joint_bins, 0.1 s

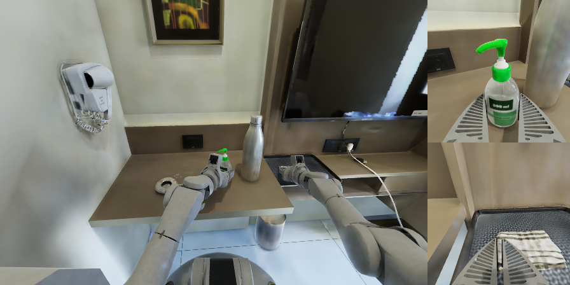R joints -55 -11 6 -51 2 -19 12, 558 -358 -37, 88 0 -47, 0 -100 0, 9. L joints 80 -3 20 -108 2 46 -1, 419 -21 64, 86 -32 -40, -35 -94 0, 68. Base. Camera -242 26 555, 89 1 -46, 0 -100 0

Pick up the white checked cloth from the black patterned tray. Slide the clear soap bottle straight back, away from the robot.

128 128 128 128 128 128 128 0 128 128 128 128 128 128 128 58 128 128 128
